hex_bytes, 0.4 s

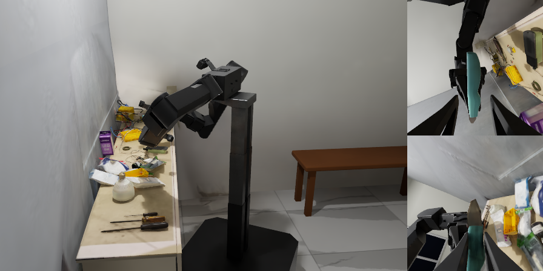R -280 558 1788, -40 0 -92, -37 91 16, 19. L -226 580 1721, 10 9 99, -38 92 -5, 42. Base. Camera 787, 0 34 94, 100 0 0

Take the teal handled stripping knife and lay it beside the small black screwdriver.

800800800800800800FFF81C7F494C7DE855807939800800800
